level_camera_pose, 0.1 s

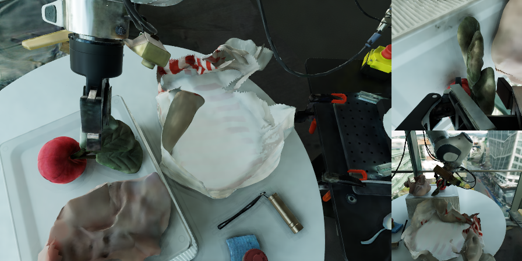R -173 392 189, -18 77 -61, 21 -57 -79, 50. Camera 621, 0 89 46, 100 0 0
R457598297482577439521443421050

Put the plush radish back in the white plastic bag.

R455600297480578440524445420050
